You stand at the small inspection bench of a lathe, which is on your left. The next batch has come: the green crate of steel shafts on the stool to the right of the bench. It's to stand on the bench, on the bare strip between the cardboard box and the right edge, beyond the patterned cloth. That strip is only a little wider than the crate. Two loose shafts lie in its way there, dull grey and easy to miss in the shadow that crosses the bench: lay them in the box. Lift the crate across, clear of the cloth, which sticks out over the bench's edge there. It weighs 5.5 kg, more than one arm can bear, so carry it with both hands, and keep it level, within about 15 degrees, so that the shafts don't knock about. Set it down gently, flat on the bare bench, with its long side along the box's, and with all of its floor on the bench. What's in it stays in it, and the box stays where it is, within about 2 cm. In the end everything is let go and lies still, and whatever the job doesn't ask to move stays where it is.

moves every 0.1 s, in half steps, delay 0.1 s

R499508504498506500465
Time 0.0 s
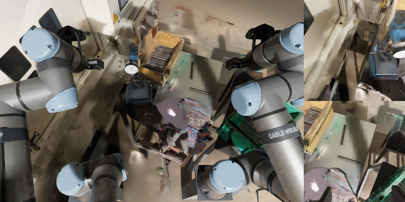C559 R585644374500589546600501500087 L436641372500586550600499502088

R498514508496510499465
R495536519490526500465
R494554527484540500490
R490580543474562504477
R488600553468578507492
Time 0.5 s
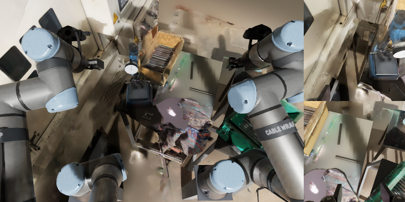C559 R585646375503590544600501493061 L436641372500586550600499502088

R485614562464590512500
R482624566464596514500
R482630570465600518500
R482634570464602522500
R481634572467604527500
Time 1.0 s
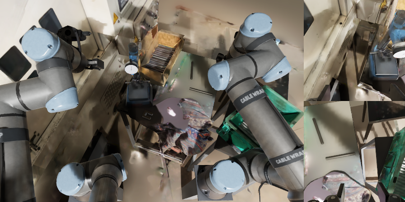C559 R583665385512597522585501447053 L436641372500586550600499502088

R479634571470604530500
R479634573473606535500
R478634575477606536500
R478634575483604539500
R478634577486604540500
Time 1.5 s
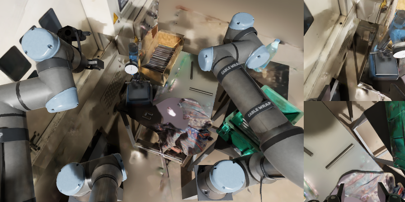C559 R580683394504600503550501413053 L436641372500586550600499502088

R478640575490602541500
R479646573494600542500
R482658568499592539500
R483668562502584535500
R487666548502566527500
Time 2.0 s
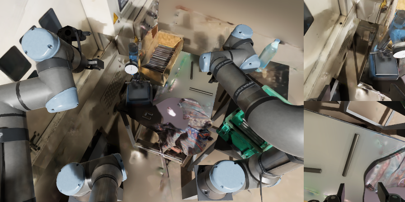C559 R576706407481598502493501400053 L436641372500586550600499502088

R489660537503552521500
R495630521501534513500
R497604512502520509500
R499568506501512504500
R500542502500506502500
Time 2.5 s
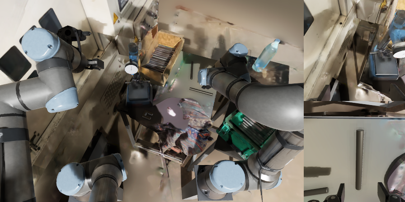C559 R574728412473596509468500405053 L436641372500586550600499502088

R500522500
R500512500
R500506500
hold
hold
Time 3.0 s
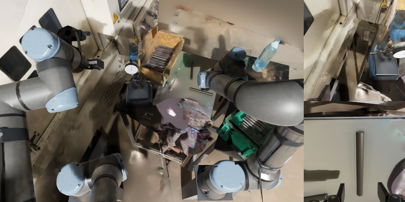C559 R574732413472596510467500406053 L436641372500586550600499502088

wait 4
R502508499
R502518499
R502542499
R503564497
R501570496
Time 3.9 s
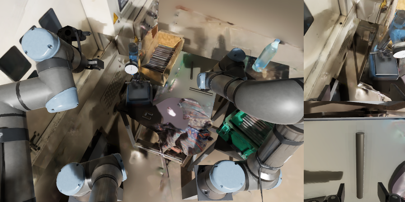C559 R574734413472596510466500406053 L436641372500586550600499502088

R500570498
R500560498
R500548498
R500534498
R500520500
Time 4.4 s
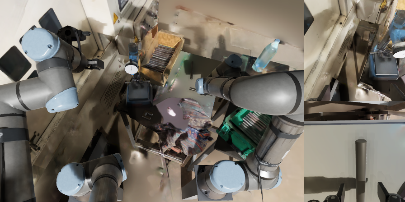C559 R574743412472596510466500406053 L436641372500586550600499502088

R500512500500500500460
R500506500500500500460
R500502500500500500460
hold
R500500500500500500460
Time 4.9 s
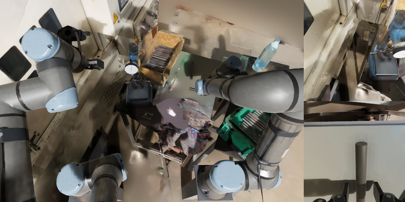C559 R574746412472596510466500406033 L436641372500586550600499502088

R500500500500500500475
R500500500500500500486
R500500500500500500486
R501490502500498500486
R503482507
R507454516500496500490
R509428525502494500490
